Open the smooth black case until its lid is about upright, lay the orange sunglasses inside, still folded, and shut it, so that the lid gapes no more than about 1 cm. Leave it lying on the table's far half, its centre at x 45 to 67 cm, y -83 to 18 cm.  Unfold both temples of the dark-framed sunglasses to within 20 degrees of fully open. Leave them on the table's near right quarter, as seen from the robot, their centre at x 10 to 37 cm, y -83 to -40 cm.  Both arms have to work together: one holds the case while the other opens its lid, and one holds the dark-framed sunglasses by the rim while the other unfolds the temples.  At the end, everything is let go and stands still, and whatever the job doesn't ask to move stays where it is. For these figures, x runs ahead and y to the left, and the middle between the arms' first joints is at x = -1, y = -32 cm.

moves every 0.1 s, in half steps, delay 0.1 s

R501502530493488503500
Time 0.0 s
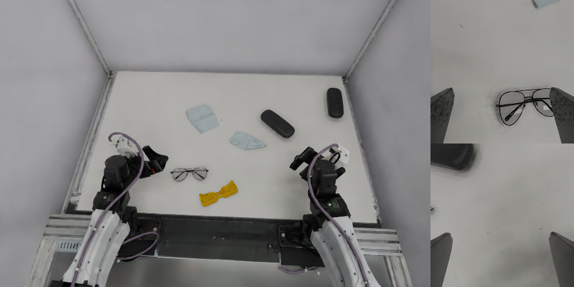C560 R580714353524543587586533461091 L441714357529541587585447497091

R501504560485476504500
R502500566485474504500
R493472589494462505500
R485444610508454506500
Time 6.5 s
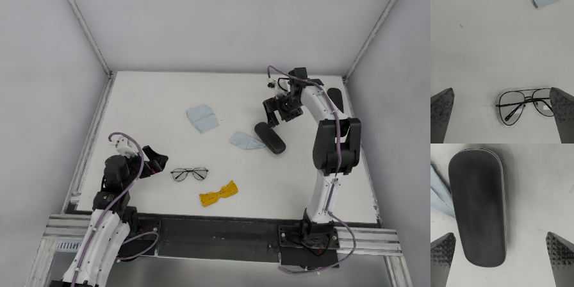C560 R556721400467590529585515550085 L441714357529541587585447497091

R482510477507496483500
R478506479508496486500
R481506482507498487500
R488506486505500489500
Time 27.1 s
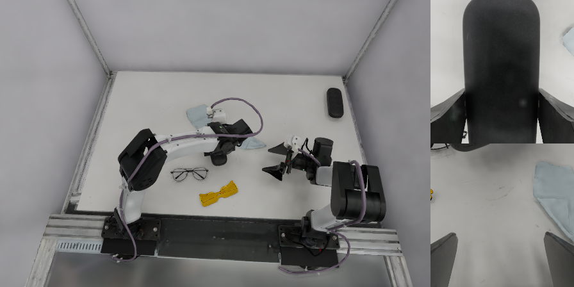C560 R541721359407516534535501594081 L496723375483576563598505520062

L537490490495564494490
L543492492497566490490
L549484493499566487490
L550476499502566484490
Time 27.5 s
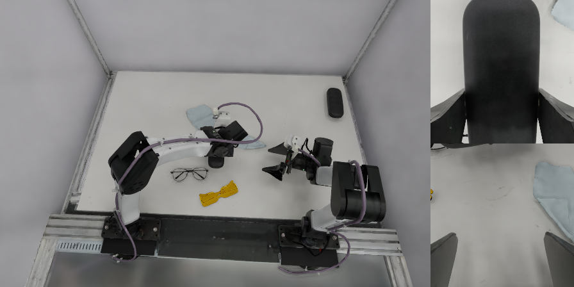C560 R541721359407516534535501594081 L496724373495578563600509497062

L550472502500566483490
L549472503500568483490
L546472501500568483490
L547474497502568484490
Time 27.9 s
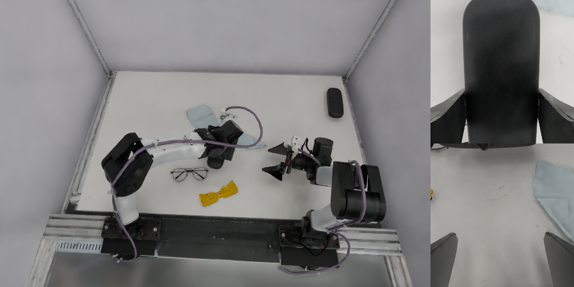C560 R541721359407516534535501594081 L500725371514580558594508466062

L548472495503568482490
L551470495501570481490
L550468496501570481490
L548468495502570480490
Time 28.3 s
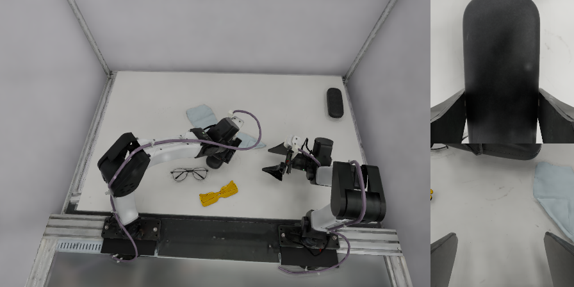C560 R541721359407516534535501594081 L502725370528581551583507445062

L549466493502570480490
L550466492502570480490
L549466491502570480490
L550464492502572480490
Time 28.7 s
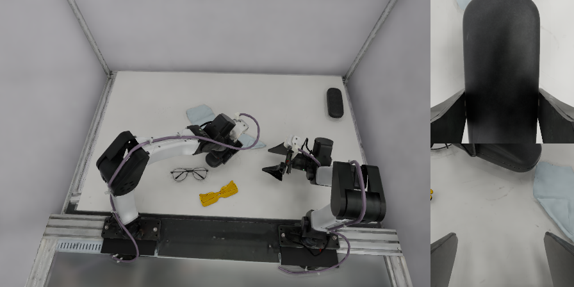C560 R541721359407516534535501594081 L504726369542583538562504422062

L552464493502572480490
L553464494501572478490
L553468494500572480490
L550478489497572483490
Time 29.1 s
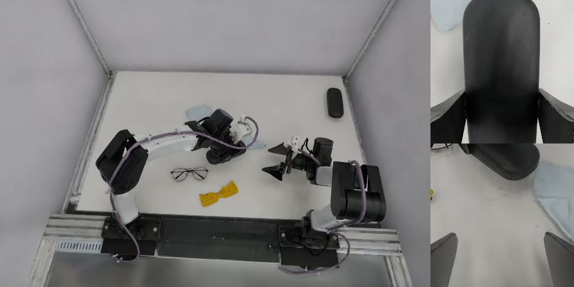C560 R541721359407516534535501594081 L507723368553582524539502408062

L545482486496572485490
L543482482496572485490
L543480482494572484490
L541480480494572484490
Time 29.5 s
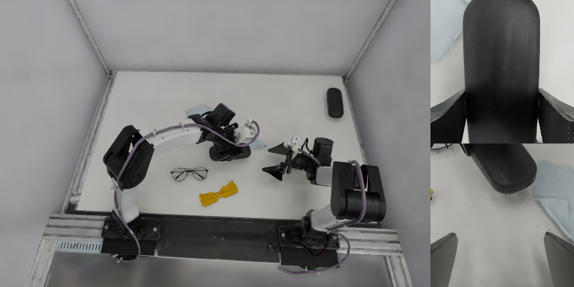C560 R541721359407516534535501594081 L510724368557582508512501401062

L540482479493572483490
L534504477492566484490
L529520477490558483490
L524520478489544485490
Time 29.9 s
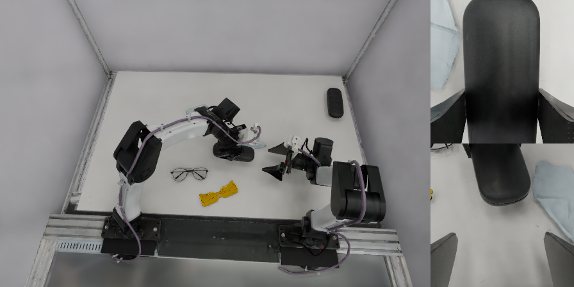C560 R541721359407516534535501594081 L513725367556582491484501401062

L521518481490530483490
L524506488492520480490
L527500493494514478490
L527506493492512480490
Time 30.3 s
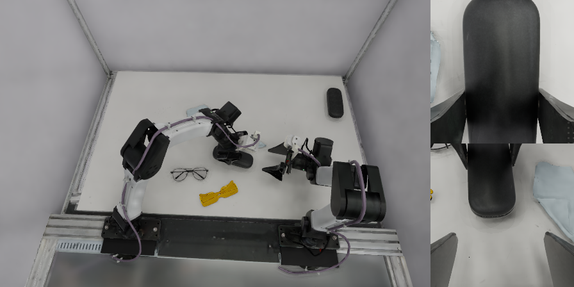C560 R541721359407516534535501594081 L513730366553583483472499404062

L524512490491510481490
L523516489490508483490
L519518487488508482490
L519516487488508482490
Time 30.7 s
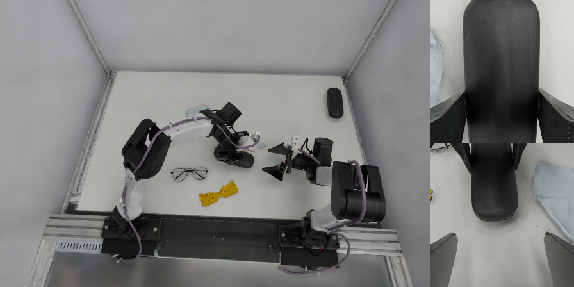C560 R541721359407516534535501594081 L514732366554583484471500404062

L519514487488508482490
L519510487488508482490
L519504487490508483490
L519500487490508483490
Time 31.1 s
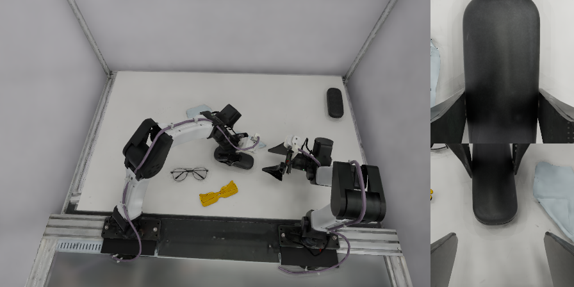C560 R541721359407516534535501594081 L514734366554582484471500404062

L519500487490508483490
L518500486490508483490
L518500486489508485490
L515500486489508485490
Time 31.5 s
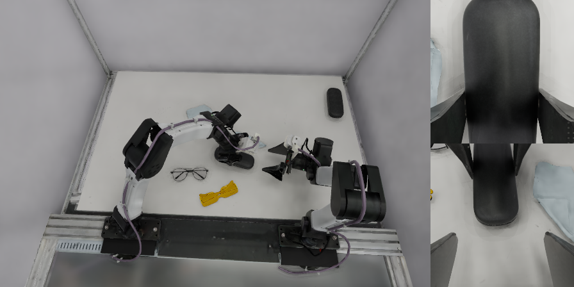C560 R541721359407516534535501594081 L514734367555582484471501404062

L515498486489506487490
L512498487493506490490
L509496487493504493490
L504496491495502496490
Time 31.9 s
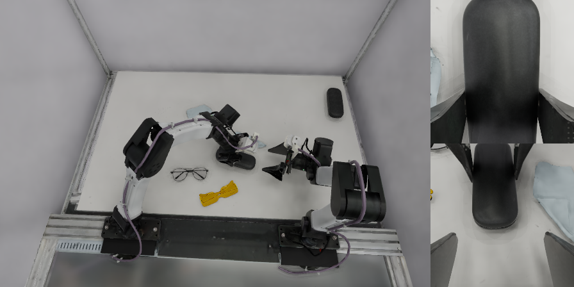C560 R541721359407516534535501594081 L516734366559578480469499405063

L504496495
hold
hold
hold
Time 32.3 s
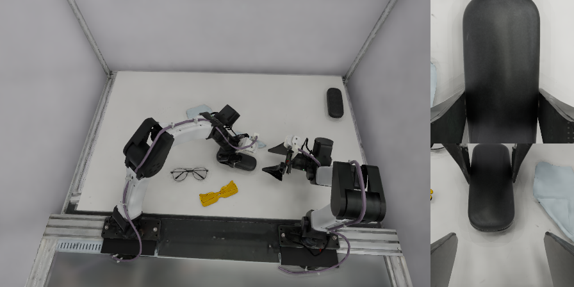C560 R541721359407516534535501594081 L516734365560577478468498405063

L499498502502500501521
L499498502502500501521
L499498502502500501520
hold
